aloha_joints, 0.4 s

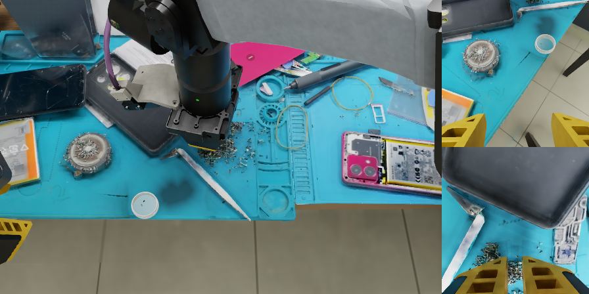R joints 51 132 108 -66 0 -23, 273 34 27, -1 -1 -100, 97 -26 -1, 7. L joints 15 37 24 -59 41 63, 150 238 94, 41 -58 -71, -82 -58 -1, 46. Camera -9 19 537, 46 0 -89, -1 -100 0
[0.269, 0.640, 0.427, -1.022, 0.722, 1.098, 0.50, 0.898, 2.305, 1.878, -1.160, -0.001, -0.410, 0.07]

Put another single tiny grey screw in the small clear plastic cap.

[0.269, 0.640, 0.427, -1.022, 0.722, 1.098, 0.50, 0.895, 2.311, 1.850, -1.127, 0.003, -0.410, 0.08]
